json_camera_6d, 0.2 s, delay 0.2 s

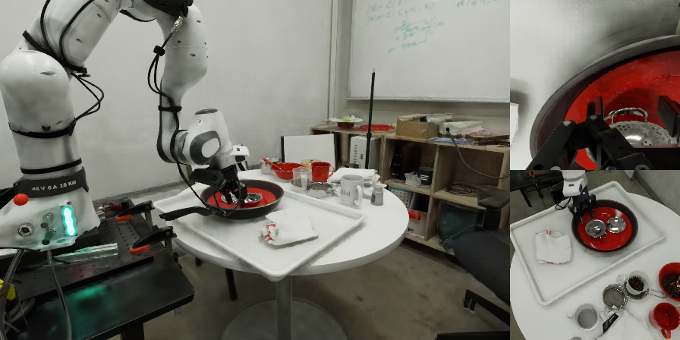R -66 116 1023, 22 85 48, -76 -16 63, 57. Camera 450, -3 -96 -28
{"arm": {"position": [-0.066, 0.116, 1.023], "rotation": [-0.614, 0.503, -0.609, -0.759, -0.163, 0.631], "gripper": 0.057}}

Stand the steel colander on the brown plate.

{"arm": {"position": [-0.069, 0.100, 1.015], "rotation": [-0.615, 0.496, -0.613, -0.759, -0.163, 0.630], "gripper": 0.056}}
